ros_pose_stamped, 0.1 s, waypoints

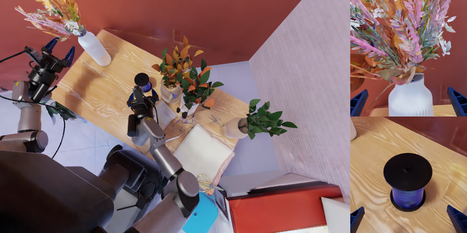R 455 76 123, 63 57 -53, 66 -75 -1, 101. L 456 490 257, 99 -5 12, -5 -100 0, 95. Camera 290 -219 850, 18 10 -98, 48 -88 0
right_pose: {position: {x: 0.4555, y: 0.0763, z: 0.1230}, orientation: {x: -0.819, y: -0.309, z: -0.452, w: 0.175}}
right_gripper: {position: 0.1010}
left_pose: {position: {x: 0.4564, y: 0.4899, z: 0.2574}, orientation: {x: 0.662, y: -0.017, z: 0.749, w: 0.019}}
left_gripper: {position: 0.0952}

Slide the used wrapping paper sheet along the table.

right_pose: {position: {x: 0.4558, y: 0.0694, z: 0.1203}, orientation: {x: -0.820, y: -0.303, z: -0.454, w: 0.172}}
right_gripper: {position: 0.1018}
left_pose: {position: {x: 0.4565, y: 0.4902, z: 0.2566}, orientation: {x: 0.663, y: -0.018, z: 0.748, w: 0.019}}
left_gripper: {position: 0.0957}
